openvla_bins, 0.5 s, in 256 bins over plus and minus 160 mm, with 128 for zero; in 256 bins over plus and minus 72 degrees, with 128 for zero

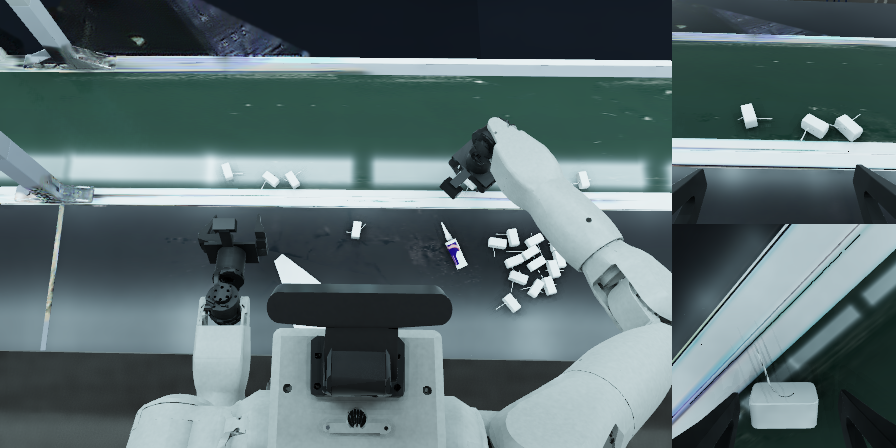R 314 -105 1406, -3 35 94, -68 -69 24, 60. L -210 -8 1268, 1 -77 63, 100 -1 -3, 90. Camera 1327, -1 -32 -95

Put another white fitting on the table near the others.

128 127 127 129 128 129 51 128 128 128 128 128 128 254
